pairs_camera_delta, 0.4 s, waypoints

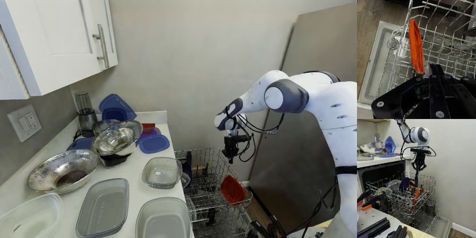R 338 274 954, 5 100 6, -90 7 -44, 3. Camera 551, 1 -91 -42

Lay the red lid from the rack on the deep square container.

position x=+19 y=+83 z=+59 rotation rx=-5.8 ry=-9.7 rz=+4.1 grip=+37
